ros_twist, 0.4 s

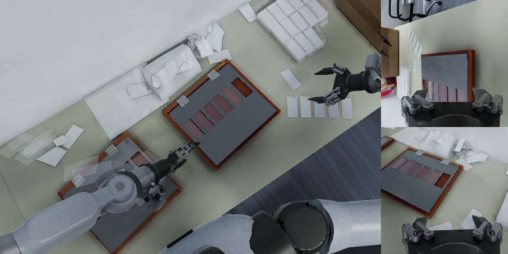R 271 -587 143, 53 41 -74, 62 -79 0, 89. L 308 -158 114, 6 -80 -60, -10 60 -80, 89. Camera 107 -22 1222, 23 -15 -96, -55 -84 0

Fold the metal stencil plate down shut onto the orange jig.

finished: true
